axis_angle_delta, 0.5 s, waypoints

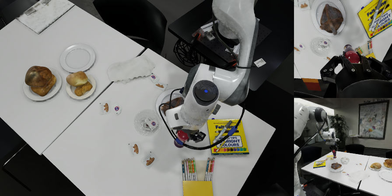R 651 225 147, 4 -1 -100, -16 99 -2, 50. Camera 960 333 1037, -32 -33 -89, -72 70 0

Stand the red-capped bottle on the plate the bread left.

position: -0.9 0.0 2.1; rotation: 0.24 0.97 0.01 2.1; gripper: 1.1
